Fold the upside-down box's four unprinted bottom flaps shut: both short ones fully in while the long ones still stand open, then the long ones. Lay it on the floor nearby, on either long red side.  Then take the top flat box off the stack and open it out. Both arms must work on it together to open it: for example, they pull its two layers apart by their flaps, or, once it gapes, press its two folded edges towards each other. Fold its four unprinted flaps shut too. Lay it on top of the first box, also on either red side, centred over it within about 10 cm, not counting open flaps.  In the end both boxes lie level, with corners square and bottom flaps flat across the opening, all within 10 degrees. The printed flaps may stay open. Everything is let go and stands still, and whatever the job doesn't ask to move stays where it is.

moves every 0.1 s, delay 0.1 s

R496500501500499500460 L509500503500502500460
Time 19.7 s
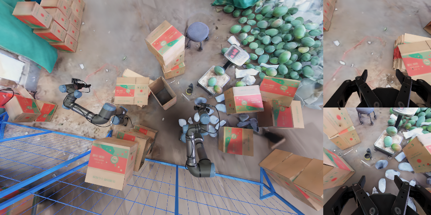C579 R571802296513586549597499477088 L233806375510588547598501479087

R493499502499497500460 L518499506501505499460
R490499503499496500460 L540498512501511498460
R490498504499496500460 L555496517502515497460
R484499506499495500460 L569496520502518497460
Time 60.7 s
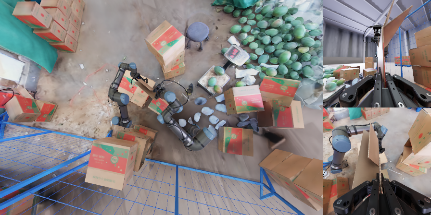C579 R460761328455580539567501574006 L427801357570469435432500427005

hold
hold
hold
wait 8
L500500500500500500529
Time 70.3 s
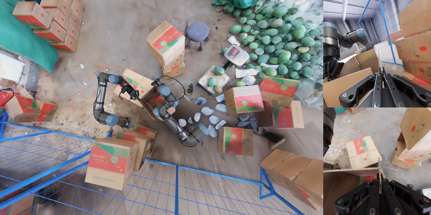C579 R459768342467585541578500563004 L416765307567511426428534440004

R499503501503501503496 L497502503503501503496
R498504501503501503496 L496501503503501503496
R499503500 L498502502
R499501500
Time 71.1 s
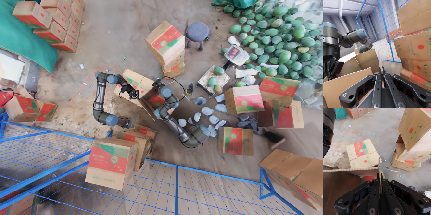C579 R459768342465582545579501561004 L415766308565516426426533442004

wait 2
R499501500500500500522 L500500500500500500522
R499501500500500500522 L500500500500500500522
R499501500500500500523 L500500500500500500522
R500500500500500500511 L500500500500500500511
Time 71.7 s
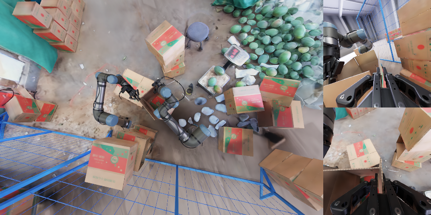C579 R459769342465582545579501561021 L415766308565516426426533442020

hold
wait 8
R500492500 L499494498
R500484500 L498488496
R500471500 L496477492
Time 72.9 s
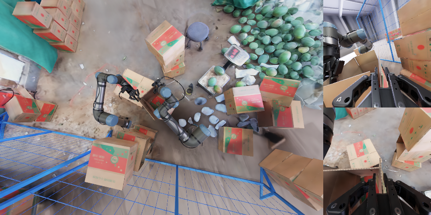C579 R459767342465582545579501561026 L415765308565516426426533442026

R500463500 L495472490
R500465500 L495474491
R500473500 L496480493
R500487500 L498490497
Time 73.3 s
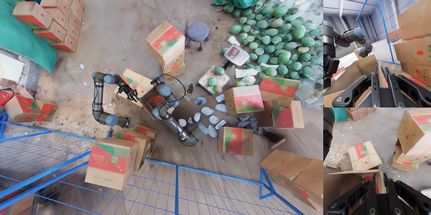C579 R459755342465582545579501561026 L413756304565516426426533442026

R500494500 L499495499
hold
hold
hold
R503499491499500500474 L502500506500499502474
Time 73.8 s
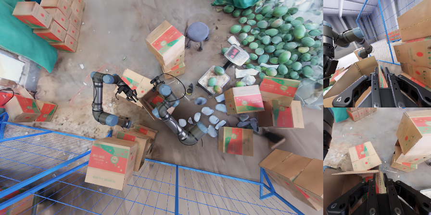C579 R459753342465582545579501561026 L413754304565516426426533442026

R507499482499500499474 L504499511500497504474
R516498459497499498475 L509498522500493508475
R522497444496499496490 L512496530500489511489
R526497431495499495500 L514496537499487514500
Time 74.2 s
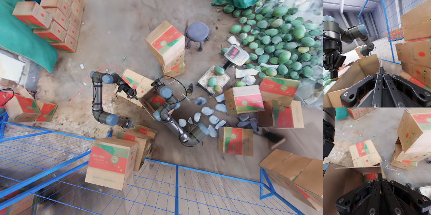C579 R462753333466584542579501562000 L415754308568521430427529438000

R527497431495500495500 L514495538499487515500
R528497429495499496500 L514495538499487514500
R528497430494499496500 L515495538500487514500
R527497430494499495500 L515496538500487514500
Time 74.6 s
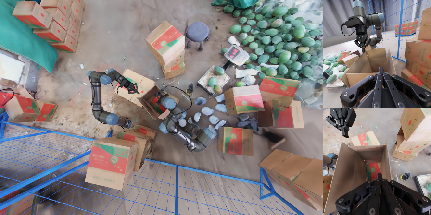C579 R472752308471588536578500563000 L420752322574533441434515426000

R527497430494500495500 L515496538500487515500
R526496431495499495500 L514496537500487514500
R526496433495499496500 L513496536500487514500
R520497449497499497500 L510497527499490510500
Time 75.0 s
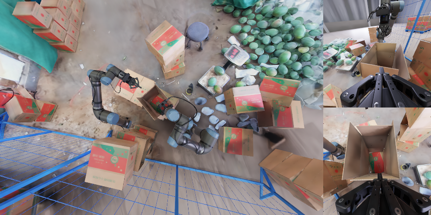C579 R481751282476593529577500563000 L425750336575547454446505416000

R515498464498500498500 L507498519499493507500
R507498484 L504499509500497503500
R503499494 L502500504
hold
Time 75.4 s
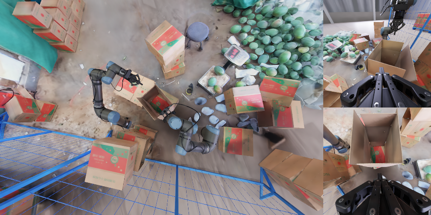C579 R486751270479594527577499564000 L427750342575553460453500412000

hold
hold
hold
R500508502 L501508500
R500517503 L502516500
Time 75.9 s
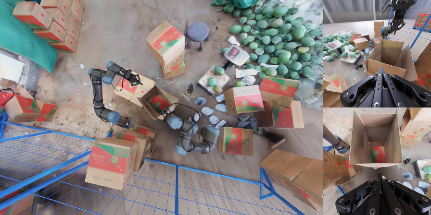C579 R486751271479594527577499564000 L428750343575553460453500412000

R497535509499500501500 L506533497499500501500
R495546513 L510544494
R484538525 L520538481
R475520533 L527521469
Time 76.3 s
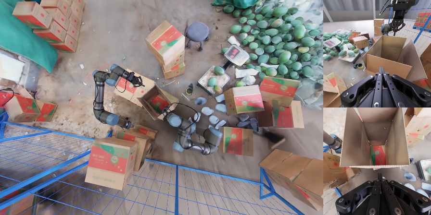C579 R484763274478594526577501564000 L430762341574553460453499412000

R469512538 L531512462
R470516536 L529516464
R476524529 L524524471
R480530524 L519528476
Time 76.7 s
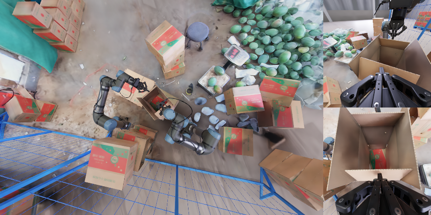C579 R474769287478594526577501564000 L441769329574554460453499412000

R487533515 L512532484
R490532511 L508531488
R496526504 L504527495
R499522502 L502522498
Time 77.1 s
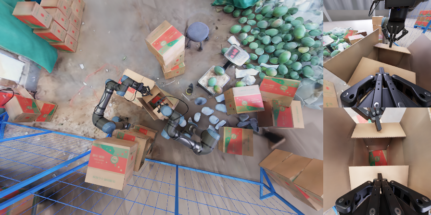C579 R469781293478594526577501564000 L445780323574553460453499412000

R500511499 L500512500
R500505500 L500505500
hold
hold
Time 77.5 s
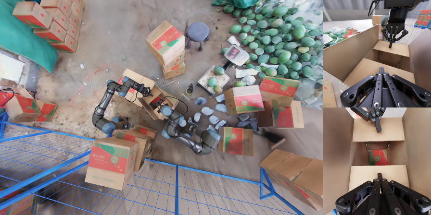C579 R469785293478594526577501564000 L445784323574553460453499412000

R501489499 L500490500
R501479499 L499480500
R501456499 L499457501
R501441499 L499441502
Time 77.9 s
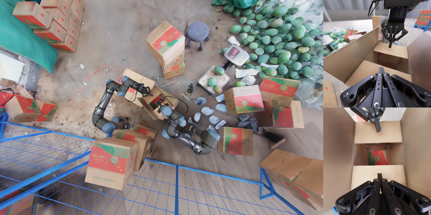C579 R469780293478594526577501564000 L445779322574553460453499412000

R498431495 L502432506
R495435492 L505437509
R477457476 L519459522
R462478463 L531479533
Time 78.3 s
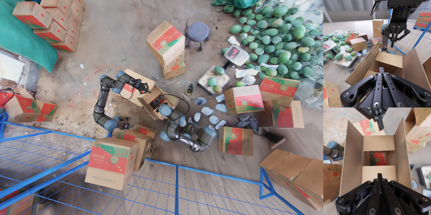C579 R468757290478594526577501564000 L447756325574553460453499412000

R448496450 L542498543
R447497449 L543500544
R448504449 L542506543
R452508453 L539511540
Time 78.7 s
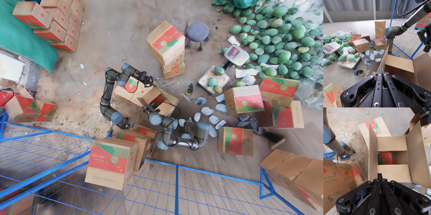C579 R451754273478594526577501564000 L461753339574553460453499412000

R475526475 L519529521
R495540494 L501542503
R524534519 L481534485
R538515530 L475513480
